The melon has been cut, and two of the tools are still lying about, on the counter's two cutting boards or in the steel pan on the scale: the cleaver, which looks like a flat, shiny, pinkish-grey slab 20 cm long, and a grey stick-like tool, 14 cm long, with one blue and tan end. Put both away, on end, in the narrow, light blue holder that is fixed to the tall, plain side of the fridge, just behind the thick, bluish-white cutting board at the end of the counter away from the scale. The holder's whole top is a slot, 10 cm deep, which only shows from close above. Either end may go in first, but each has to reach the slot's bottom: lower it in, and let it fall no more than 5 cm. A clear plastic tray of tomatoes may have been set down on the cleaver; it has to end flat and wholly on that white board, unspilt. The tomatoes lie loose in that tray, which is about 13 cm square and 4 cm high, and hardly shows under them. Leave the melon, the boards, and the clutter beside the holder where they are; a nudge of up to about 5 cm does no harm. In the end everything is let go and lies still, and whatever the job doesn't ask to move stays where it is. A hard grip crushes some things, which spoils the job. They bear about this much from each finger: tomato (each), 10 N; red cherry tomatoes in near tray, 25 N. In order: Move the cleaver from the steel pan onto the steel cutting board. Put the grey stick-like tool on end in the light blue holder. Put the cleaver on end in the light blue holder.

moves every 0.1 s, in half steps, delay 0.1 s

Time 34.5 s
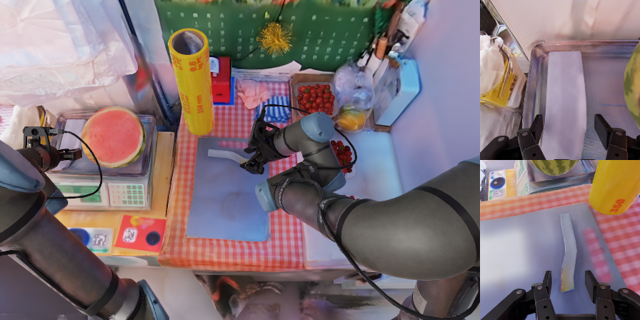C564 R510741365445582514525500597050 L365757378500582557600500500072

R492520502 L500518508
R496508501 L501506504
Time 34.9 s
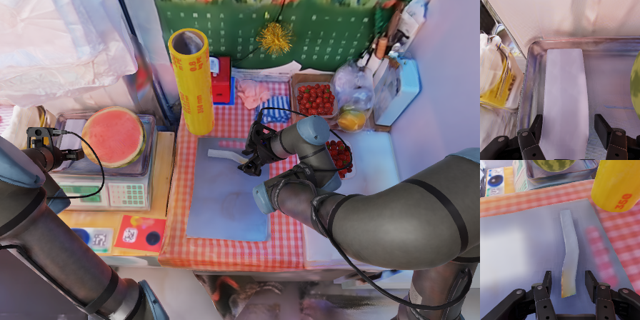C564 R509744365445582514525500597050 L366760380500582557600500500072

R501500502500500500460 L498500501502500499460
R501498502500500500460 L498500499502500499460
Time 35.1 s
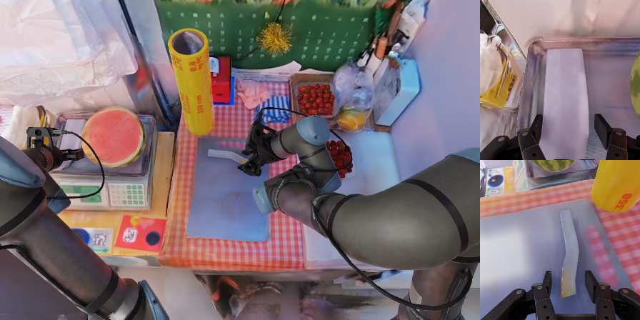C564 R509744365445582514525500597049 L366760380500582557600500500071

R500498500501500502460 L499500498500500500460
R500500500500500500468 L501500498500500500460
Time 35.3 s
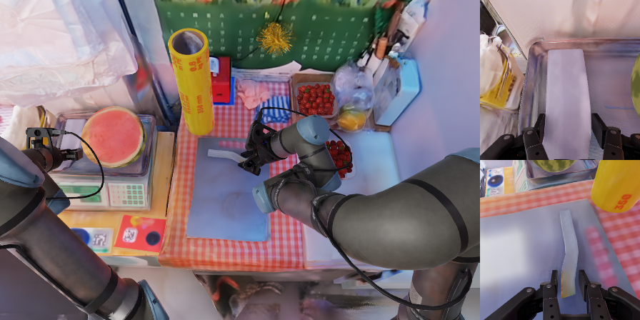C564 R509744365445582514525500597025 L365760380500582558600500500064

R500500500500500500483 L502500499500500500460
R500502500500500500488 L500500500499500498460
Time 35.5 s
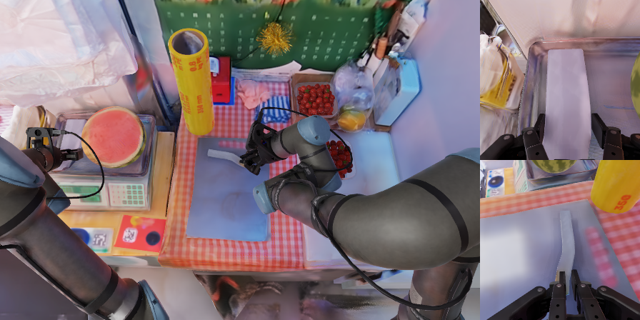C564 R509744365444582514525500597012 L365760380500582558600500500064

R500500500500500500488
R500500500500500500488
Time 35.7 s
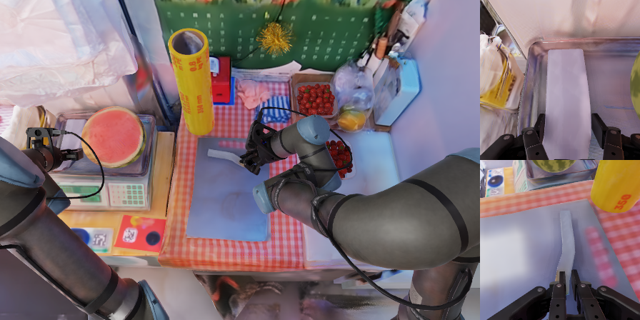C564 R509744365445582514525500597012 L365760380500582558600500500064

hold
hold
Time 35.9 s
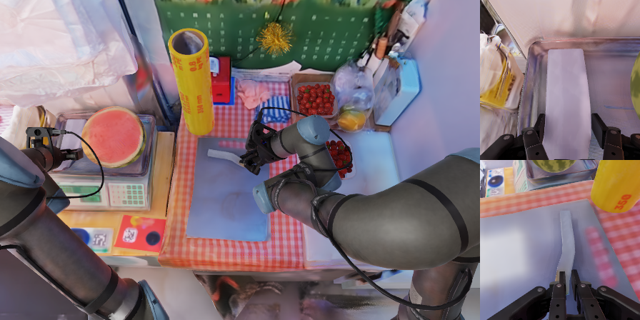C564 R509744365445582514525500597012 L365760380500582557600500500064

hold
R500478500 L499478498
R500454500 L501454496
